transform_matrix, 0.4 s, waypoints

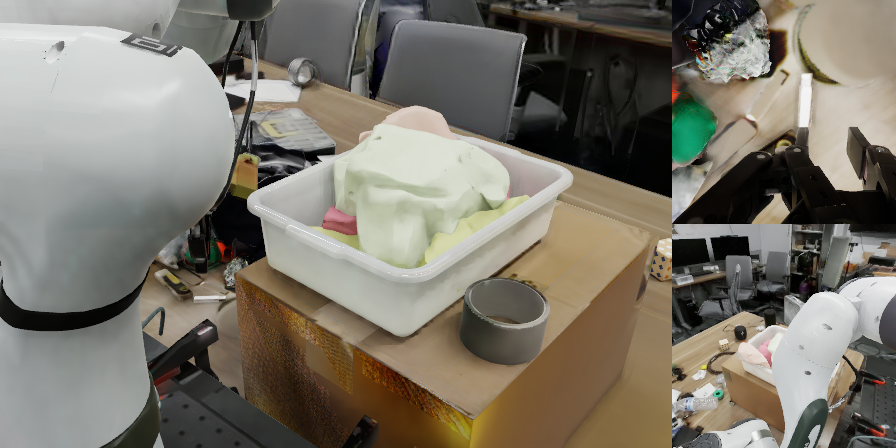R 454 477 92, -3 0 -100, -68 -73 2, 30. Camera -128 -355 727, 65 58 -49, 66 -75 0
matrix: 0.732 -0.681 -0.032 0.454 -0.681 -0.732 0.000 0.477 -0.024 0.022 -0.999 0.092; gripper: 0.030

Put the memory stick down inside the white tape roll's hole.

matrix: 0.736 -0.677 -0.001 0.463 -0.677 -0.736 -0.001 0.482 0.000 0.001 -1.000 0.089
